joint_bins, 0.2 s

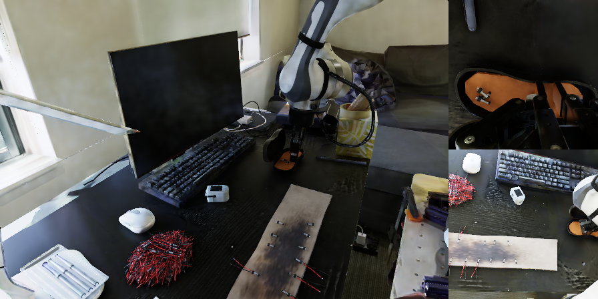R joints -31 26 5 -137 12 167 -50, 457 -226 40, 9 4 -99, -21 98 1, 15. Camera 158 611 497, 50 -75 -44, -84 -54 -5

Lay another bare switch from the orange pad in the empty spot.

128 129 128 128 128 128 128 44
